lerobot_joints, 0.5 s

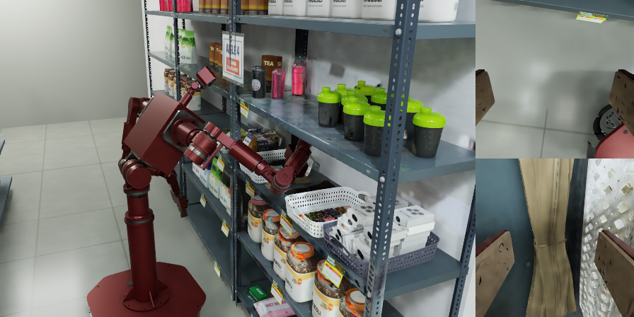R joints -5 47 75 -91 82 112 -143, 637 -354 54, 4 47 -88, 14 87 47, 52. L joints 63 89 -75 -78 8 53 -19, 383 404 -417, 23 0 -97, 1 -100 0, 74. Base. Head -30 56. Camera -479 -1850 814, 46 82 -34, 87 -49 0
{"right_j1.pos": -4.6, "right_j2.pos": 46.6, "right_j3.pos": 75.0, "right_j4.pos": -91.5, "right_j5.pos": 81.6, "right_j6.pos": 112.1, "right_j7.pos": -142.7, "right_grip.pos": 70, "left_j1.pos": 62.8, "left_j2.pos": 89.5, "left_j3.pos": -74.9, "left_j4.pos": -77.7, "left_j5.pos": 7.8, "left_j6.pos": 52.6, "left_j7.pos": -19.4, "left_grip.pos": 100, "forward.pos": 0.0, "left.pos": 0.0, "turn_left.pos": 0.0, "pan.pos": -30.0, "tilt.pos": 56.0}

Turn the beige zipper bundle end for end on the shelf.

{"right_j1.pos": 0.0, "right_j2.pos": 51.8, "right_j3.pos": 66.7, "right_j4.pos": -92.1, "right_j5.pos": 71.1, "right_j6.pos": 115.0, "right_j7.pos": -139.9, "right_grip.pos": 68, "left_j1.pos": 62.8, "left_j2.pos": 89.5, "left_j3.pos": -74.9, "left_j4.pos": -77.7, "left_j5.pos": 7.8, "left_j6.pos": 52.6, "left_j7.pos": -19.4, "left_grip.pos": 100, "forward.pos": 0.0, "left.pos": 0.0, "turn_left.pos": 0.0, "pan.pos": -30.1, "tilt.pos": 56.1}
